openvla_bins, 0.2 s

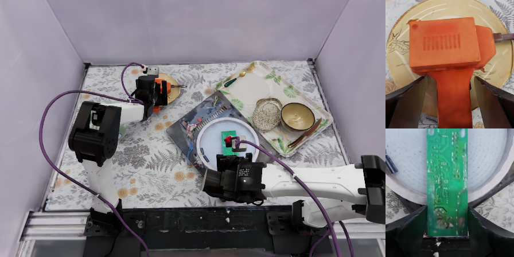R 135 141 772, 8 -27 96, 99 -6 -10, 54. L -161 -143 1015, 4 -47 88, 100 4 -2, 66. Camera 847, -2 -51 -86

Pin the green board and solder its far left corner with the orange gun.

128 128 128 128 128 128 121 126 131 120 119 126 129 77
